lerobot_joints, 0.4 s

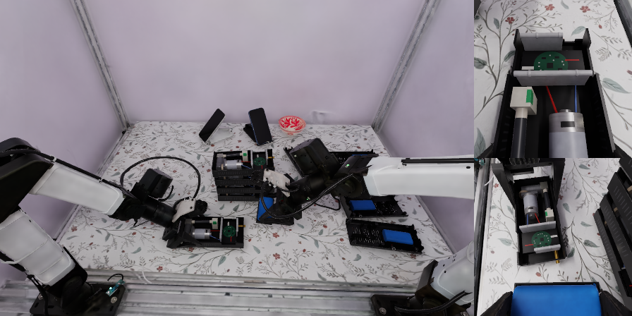R joints 50 88 54 -14 -24 -23, 201 -49 124, 9 72 -69, 99 -13 -1, 73. L joints -35 90 27 8 40 40, 185 136 27, 0 -78 -63, -100 -1 2, 84. Camera -186 2 643, 74 4 -67, 4 -100 -1
{"right_j1.pos": 50.5, "right_j2.pos": 88.1, "right_j3.pos": 53.5, "right_j4.pos": -14.0, "right_j5.pos": -23.6, "right_j6.pos": -22.8, "right_grip.pos": 78, "left_j1.pos": -35.2, "left_j2.pos": 90.4, "left_j3.pos": 27.3, "left_j4.pos": 8.2, "left_j5.pos": 39.9, "left_j6.pos": 40.0, "left_grip.pos": 89}

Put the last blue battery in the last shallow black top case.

{"right_j1.pos": 43.8, "right_j2.pos": 78.4, "right_j3.pos": 43.5, "right_j4.pos": -11.9, "right_j5.pos": -20.4, "right_j6.pos": -18.8, "right_grip.pos": 60, "left_j1.pos": -35.2, "left_j2.pos": 87.2, "left_j3.pos": 29.9, "left_j4.pos": 8.5, "left_j5.pos": 42.3, "left_j6.pos": 39.9, "left_grip.pos": 75}
